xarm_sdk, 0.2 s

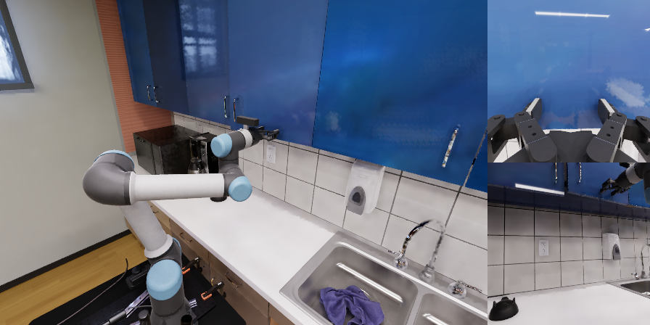R 546 1 606, 100 5 0, 5 -100 0, 70. Camera -235 -624 872, 65 65 -38, 71 -71 0
arm.set_servo_cartesian([546.3, 0.5, 605.8, -145.8, -89.8, -31.2])
arm.set_gripper_position(697)

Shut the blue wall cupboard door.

arm.set_servo_cartesian([556.0, 2.1, 606.0, -146.6, -89.8, -31.4])
arm.set_gripper_position(696)
